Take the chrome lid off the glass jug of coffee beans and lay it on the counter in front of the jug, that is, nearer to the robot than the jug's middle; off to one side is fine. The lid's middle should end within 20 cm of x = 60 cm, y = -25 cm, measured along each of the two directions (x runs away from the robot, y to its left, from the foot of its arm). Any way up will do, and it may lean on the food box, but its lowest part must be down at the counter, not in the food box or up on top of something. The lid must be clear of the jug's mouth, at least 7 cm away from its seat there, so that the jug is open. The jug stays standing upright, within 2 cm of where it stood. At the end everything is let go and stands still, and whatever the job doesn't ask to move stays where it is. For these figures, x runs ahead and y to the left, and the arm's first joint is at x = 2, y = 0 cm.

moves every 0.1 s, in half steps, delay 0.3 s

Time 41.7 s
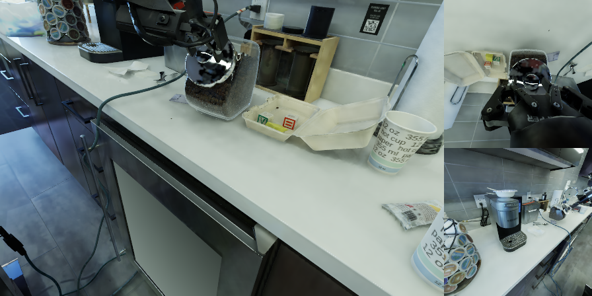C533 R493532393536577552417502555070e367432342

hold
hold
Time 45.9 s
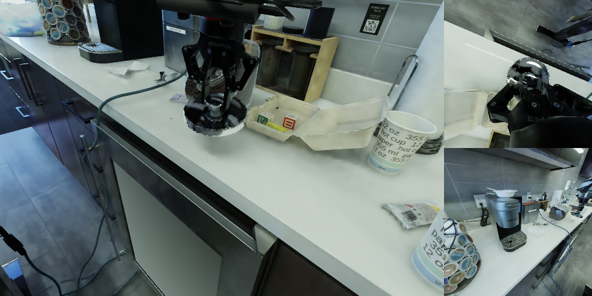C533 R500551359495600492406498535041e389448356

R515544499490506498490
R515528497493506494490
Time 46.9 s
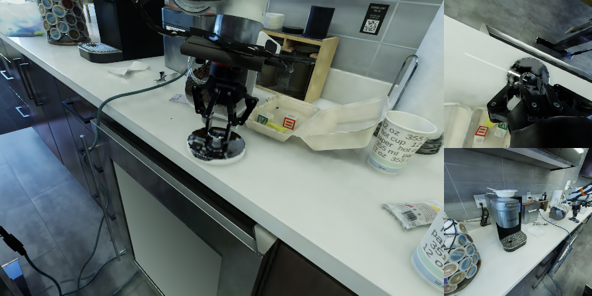C533 R501566360490598482406497534041e396458362

R506500499
R504500499
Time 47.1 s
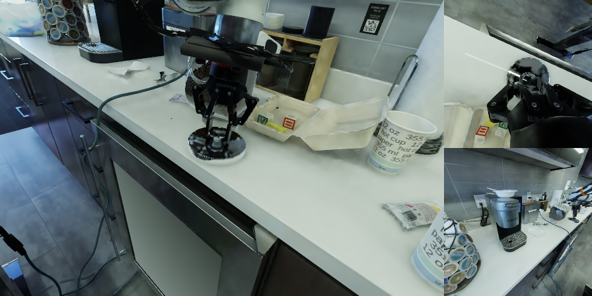C533 R502566361491598482406498535041e396458362

hold
hold
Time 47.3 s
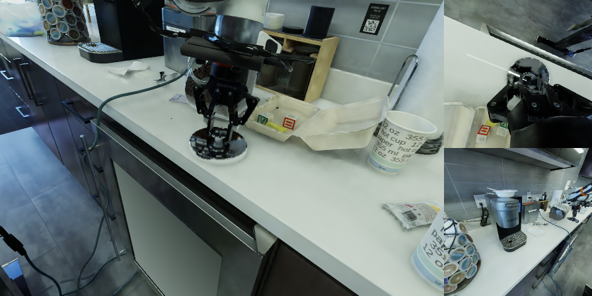C533 R502566361492598481407499536041e396458362

R502498498500500500529
R500498498500500500529
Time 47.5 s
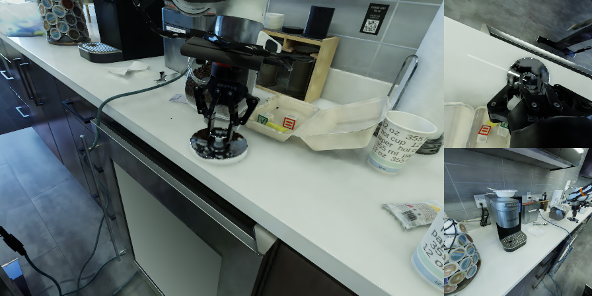C533 R503566361492598481407500536041e396458362

R500496500500500500529
R500496500500500500521
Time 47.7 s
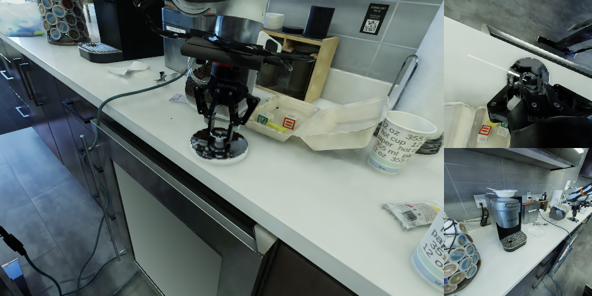C533 R503566361492598481407500536041e396458362

R498496502500500500512
hold
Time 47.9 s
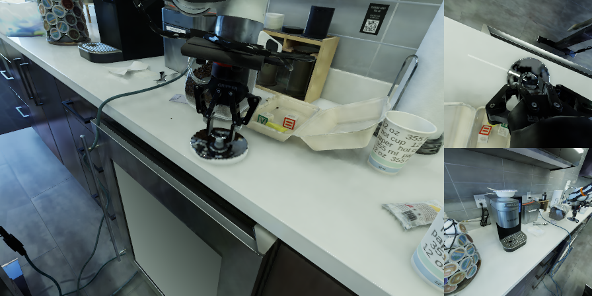C533 R503566361493598481407500536054e396458362

R496478499
R496460499
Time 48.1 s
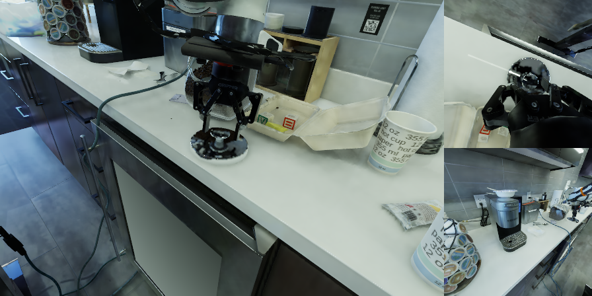C533 R503566361493598481407500536069e396458362

R494430499
R486406497
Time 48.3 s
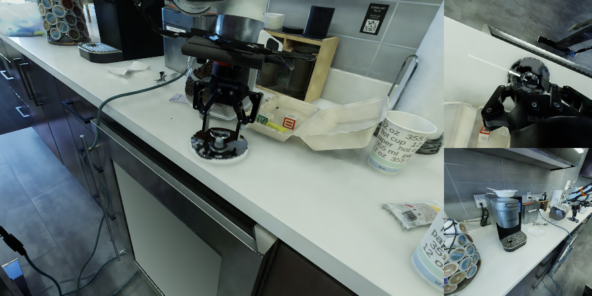C533 R503566361493598481407500536070e396458362

R475380492
R468366488
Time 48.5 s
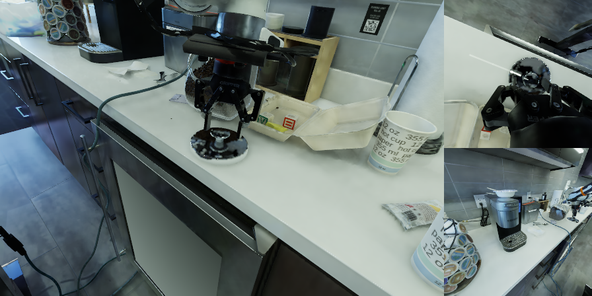C533 R505564361494598480407502536070e396458362

R467398490
R468436495501502506500
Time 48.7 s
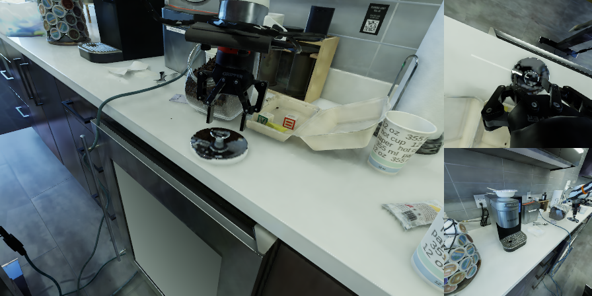C533 R506556361495598480406503535070e395456361

R470472497501502506500
R474494498499502506500
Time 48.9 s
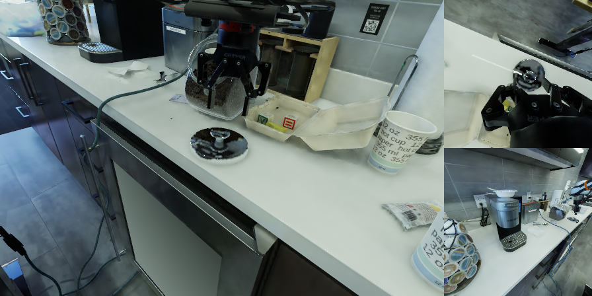C533 R505549360495598480407503535070e394453359

R476500499499500506500
R476500499499500506500
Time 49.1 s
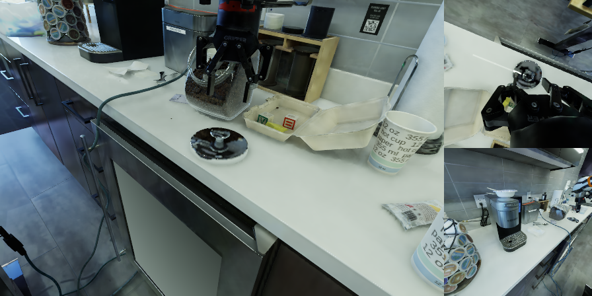C533 R505544360495598481407503536070e392451358

R478498499
R484496500
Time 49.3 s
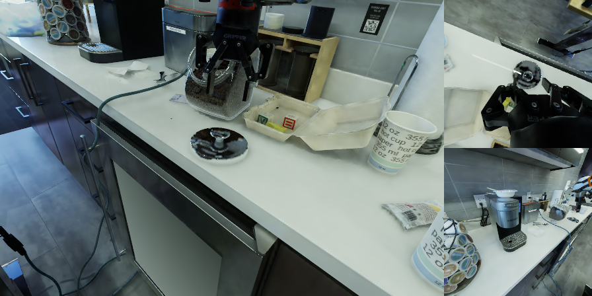C533 R504544359495598481407502536070e392451358

R488496499
R492494500
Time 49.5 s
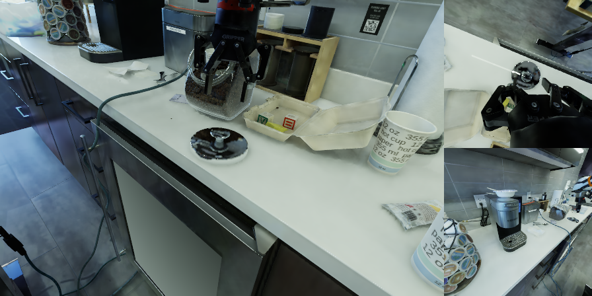C533 R503544359493598480407501536070e392451358

R496494499
R498496500
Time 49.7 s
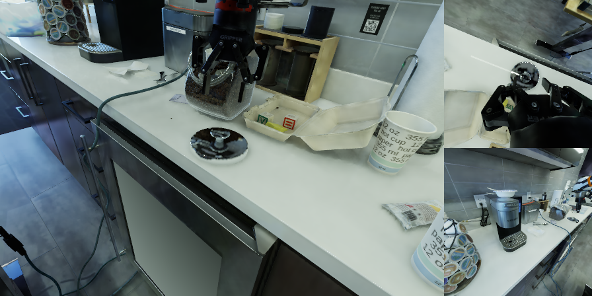C533 R502544359493598480407501536070e391451358

hold
hold
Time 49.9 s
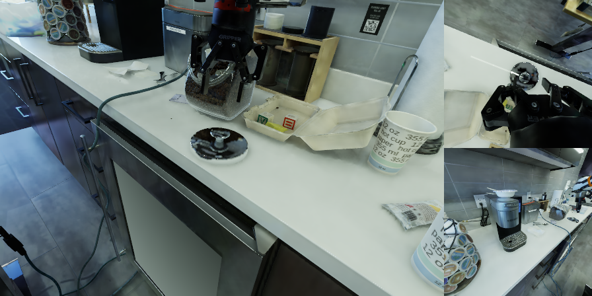C533 R502544359493598480407501536070e391451358

hold
hold
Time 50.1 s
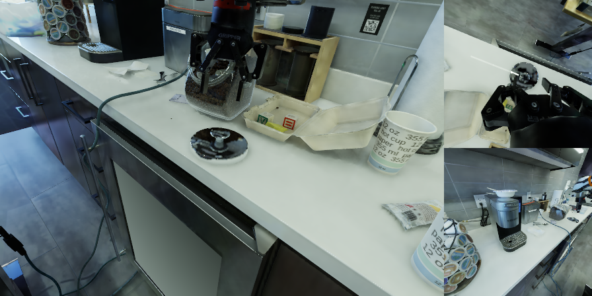C533 R501543359493598480407500536070e391450358

hold
hold
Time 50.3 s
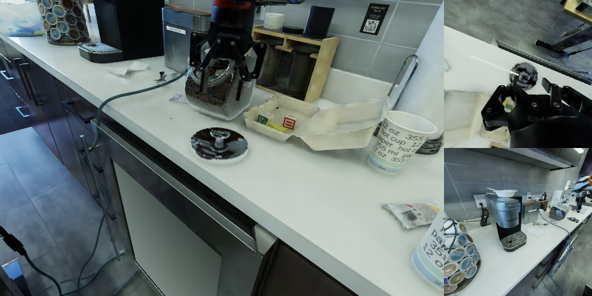C533 R501543359493598480407500536070e391450358

hold
hold
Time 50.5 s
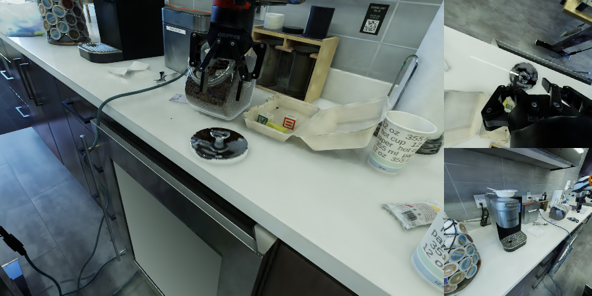C533 R501543359493598480407500536070e391450358

hold
hold
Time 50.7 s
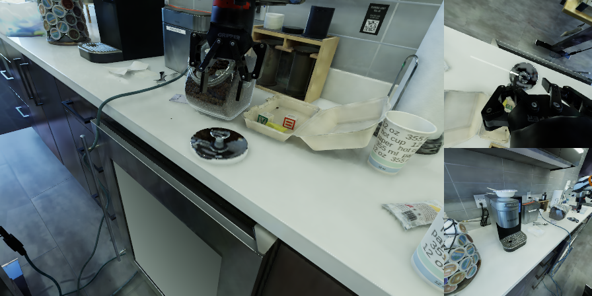C533 R501543359493598480407500536070e391450358

hold
hold
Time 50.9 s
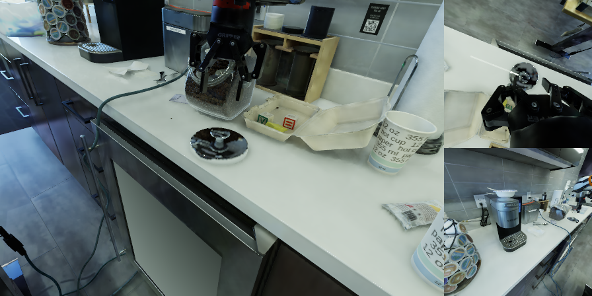C533 R501543359493598480407500536070e391450358

hold
hold
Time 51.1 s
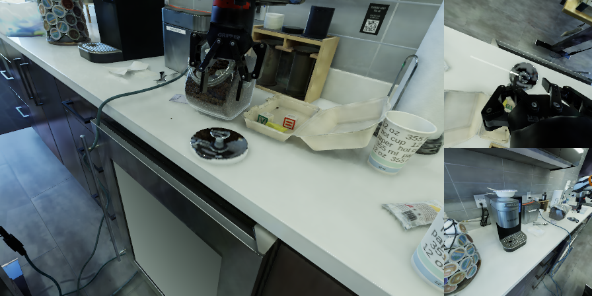C533 R501543359493598480407500536070e391450358

hold
hold
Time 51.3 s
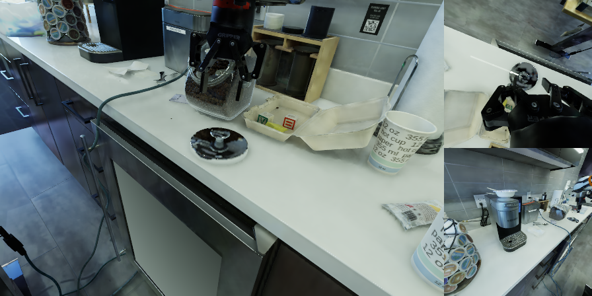C533 R501543359493598480407500536070e391450358

done
